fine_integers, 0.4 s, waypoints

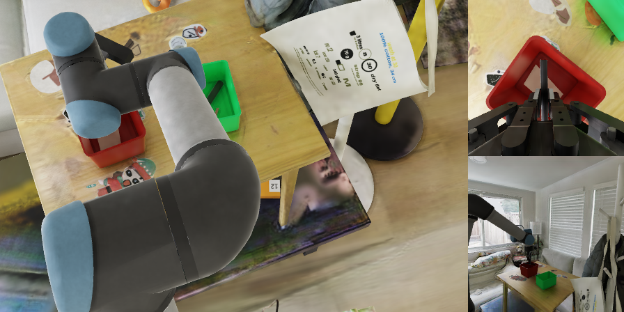R 535 169 647, 6 -3 -100, -67 -74 -2, 9. Camera -111 68 1744, 40 -10 -91, -25 -97 0
53491,16907,64697,29211,-11291,1065,937

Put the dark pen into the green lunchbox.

56456,2024,65647,29079,-11363,1044,0
